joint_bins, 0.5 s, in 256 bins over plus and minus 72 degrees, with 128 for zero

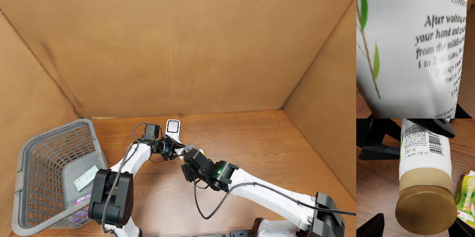R joints 49 80 60 -34 14 19, 273 5 186, 57 29 -77, 45 -89 0, 59. L joints -12 100 68 -26 50 -61, 365 35 167, 17 -82 -55, 47 -42 78, 40. Camera -40 59 851, 67 -2 -74, -5 -100 -2

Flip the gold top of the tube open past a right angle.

133 118 102 162 138 126 151 128 128 128 128 128 128 89
